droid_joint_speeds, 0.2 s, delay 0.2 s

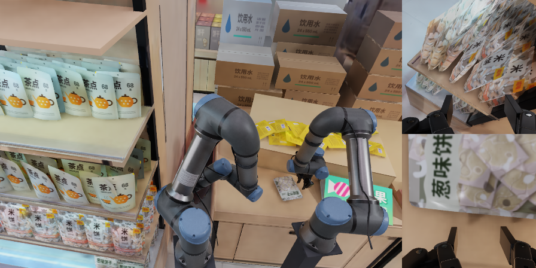R joints -102 -147 -114 -10 91 -113, 481 -511 -149, 0 2 -100, 98 17 0, 50. L joints 32 -62 135 55 62 3, 265 337 146, 10 71 -70, 92 19 33, 60. Camera -501 368 1165, 76 -14 -64, -14 -99 5

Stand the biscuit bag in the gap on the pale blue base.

[0.00, 0.00, 0.00, 0.00, 0.00, 0.00, 0.43, 0.02, 0.32, -0.46, -0.69, 0.41, -0.68, 0.32]
